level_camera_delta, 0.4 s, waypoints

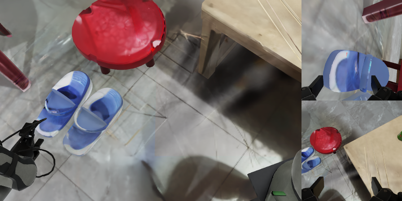R 229 443 439, -17 88 44, 95 2 32, 88. L -519 1196 365, 16 55 82, 10 -84 54, 88. Camera 1255, -7 93 37, 100 8 0

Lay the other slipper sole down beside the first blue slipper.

L492450460501500500500
